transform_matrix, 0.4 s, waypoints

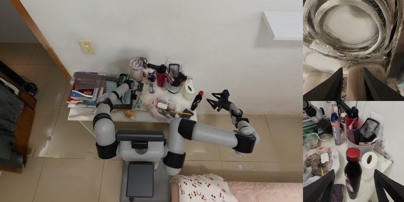R 373 -414 279, 64 71 -31, 74 -67 1, 55. L 593 79 28, 50 -12 -86, 23 97 0, 28. Camera -176 -39 1235, 47 1 -88, 4 -100 1
right matrix: 0.199 0.744 0.637 0.373 0.235 -0.668 0.707 -0.414 0.952 0.009 -0.307 0.279; gripper: 0.055
left matrix: -0.834 0.234 0.500 0.593 0.202 0.972 -0.117 0.079 -0.513 0.004 -0.858 0.028; gripper: 0.028

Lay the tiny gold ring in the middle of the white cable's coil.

right matrix: 0.199 0.744 0.637 0.373 0.235 -0.668 0.706 -0.414 0.951 0.009 -0.308 0.279
left matrix: -0.833 0.230 0.504 0.603 0.200 0.973 -0.113 0.077 -0.516 0.006 -0.857 0.010
